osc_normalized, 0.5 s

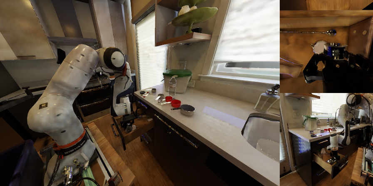R 366 59 -271, -11 -10 -99, -95 32 7, 71. Camera 54 -466 379, 64 65 -41, 69 -72 -7

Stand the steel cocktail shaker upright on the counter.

[0.015, -0.059, 0.401, -0.013, 0.010, -0.001, 0.29]
